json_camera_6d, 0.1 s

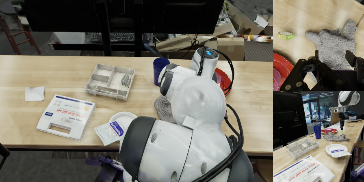R 229 78 972, -1 60 80, -93 29 -23, 68. Camera 908, 0 -63 -78
{"arm": {"position": [0.229, 0.078, 0.972], "rotation": [0.368, 0.747, -0.554, -0.930, 0.289, -0.228], "gripper": 0.068}}

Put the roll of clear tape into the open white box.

{"arm": {"position": [0.288, 0.067, 0.986], "rotation": [0.311, 0.743, -0.593, -0.950, 0.245, -0.192], "gripper": 0.068}}
